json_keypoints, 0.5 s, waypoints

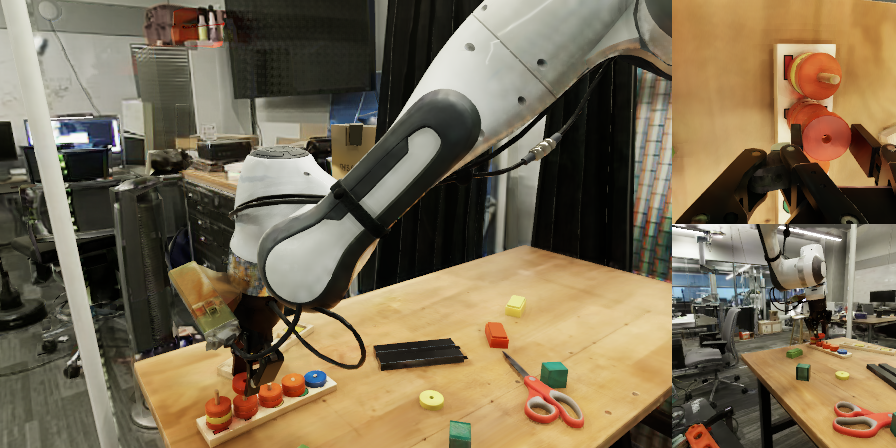R 635 153 69, 24 6 -97, 96 -15 23, 36. Camera 123 459 447, 70 -67 -25, -70 -71 -2
{"arm": {"points": [605.8, 145.6, 184.9, 608.2, 156.9, 62.3, 661.8, 148.3, 75.2]}}

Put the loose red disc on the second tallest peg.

{"arm": {"points": [610.3, 146.7, 182.6, 629.4, 155.3, 64.0, 648.9, 152.1, 68.7]}}
